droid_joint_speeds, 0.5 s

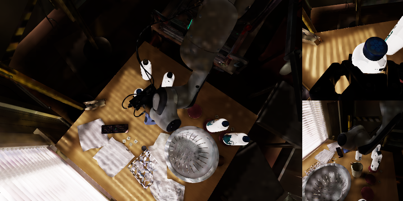R joints 21 39 -14 -108 -39 117 -38, 544 -84 141, -22 -71 -67, -96 28 2, 61. Camera 707 116 1009, -19 -14 -97, -56 83 -1

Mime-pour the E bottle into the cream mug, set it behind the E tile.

[-0.14, -0.35, 0.09, 0.05, 0.40, -0.29, -0.69, 0.75]
